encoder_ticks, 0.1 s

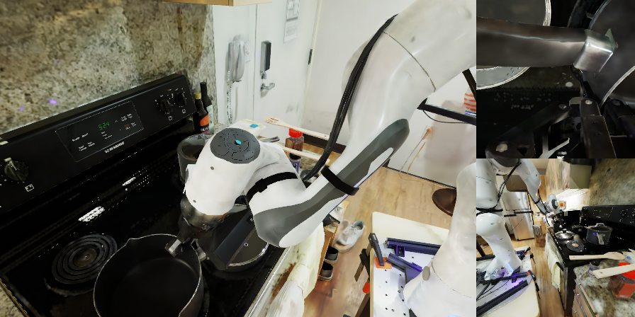R joints 7 9 12 -129 -31 157 56, 594 200 144, 41 -3 -91, 16 99 3, 6. Camera 329 504 652, 32 -76 -57, -92 -39 0
2131,2149,2186,585,1701,3836,2681,6

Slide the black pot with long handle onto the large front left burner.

2137,2173,2178,598,1678,3847,2699,0
